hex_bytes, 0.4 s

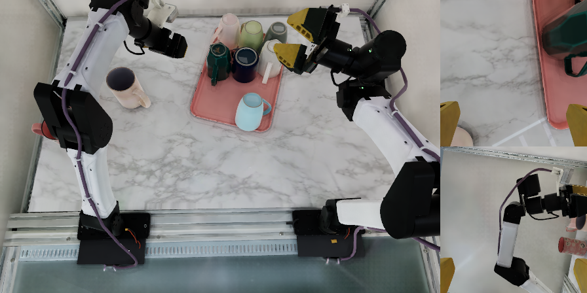R 135 458 398, -93 -12 33, -7 98 16, 93. L -150 649 518, 29 91 31, 90 -15 -42, 82. Camera 810, 0 95 32, 100 0 0

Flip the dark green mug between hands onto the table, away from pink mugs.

800800800800800800000A23A4594858DA0ADC31AA
